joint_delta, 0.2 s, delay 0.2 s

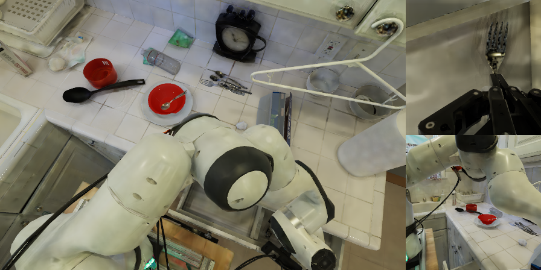R joints -18 65 -40 -111 92 132 -106, 288 -444 -144, 24 11 -96, 23 96 17, 4. Camera 166 -173 811, 35 15 -93, 40 -92 0

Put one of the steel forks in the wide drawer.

R507500496498501500500496
